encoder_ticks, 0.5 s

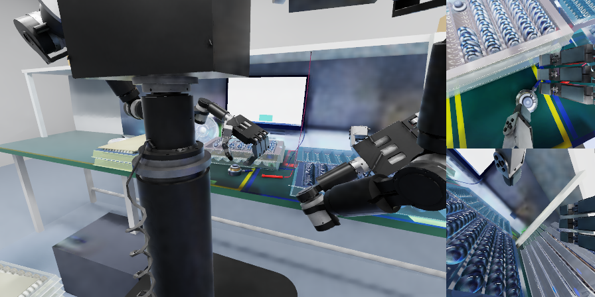R joints 96 -73 -123 -50 86 -127 -10, 344 -467 205, 94 -1 -35, 1 100 0, 114, tips -112 -40 144, -161 -174 131, -137 -196 130, -109 -214 123. L joints -117 -85 -82 56 -64 -78 -75, 387 1 64, 24 37 -90, 43 -87 -25, 49, tips -111 63 133, -114 119 134, -88 136 134, -66 157 126. Camera -409 -269 353, 88 38 -28, 39 -92 -1
3142,1216,648,1477,3030,602,1930,114,-112,-40,144,-161,-174,131,-137,-196,130,-109,-214,123,721,1086,1111,2688,1316,1158,1190,49,-111,63,133,-114,119,134,-88,136,134,-66,157,126

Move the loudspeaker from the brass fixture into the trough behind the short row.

3144,1213,647,1477,3027,601,1927,114,-112,-40,144,-161,-173,131,-137,-196,130,-109,-214,123,732,1089,1106,2653,1308,1171,1230,48,-110,64,132,-112,117,131,-88,136,134,-66,157,126
